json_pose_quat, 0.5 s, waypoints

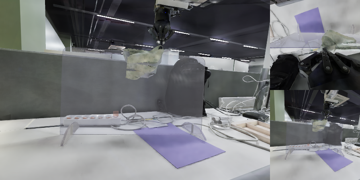R 613 -61 434, -2 2 -100, 26 97 1, 1. Camera 40 309 282, 91 -39 -10, -39 -92 5
{"arm": {"position": [0.613, -0.061, 0.434], "rotation": [0.011, -0.131, -0.991, -0.008], "gripper": 0.001}}

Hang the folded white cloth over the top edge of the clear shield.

{"arm": {"position": [0.607, -0.062, 0.434], "rotation": [0.000, -0.131, -0.991, 0.005], "gripper": 0.000}}
